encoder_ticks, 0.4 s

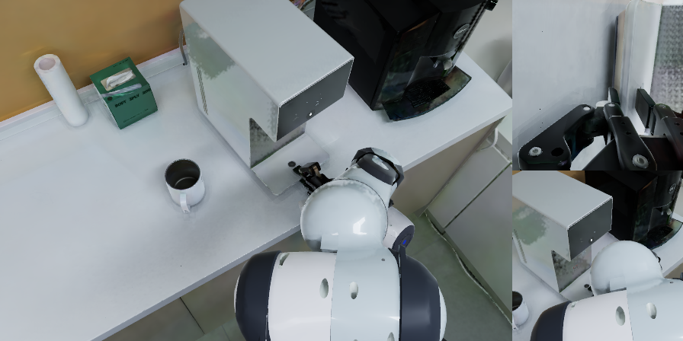R joints -19 31 -21 -125 119 129 -58, 562 -320 23, 85 12 -52, 51 6 86, 20. Camera 155 26 1019, 41 -23 -88, -48 -88 0
1833,2395,1806,631,3399,3511,1393,20

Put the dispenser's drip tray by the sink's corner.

1800,2358,1790,566,3399,3435,1340,0
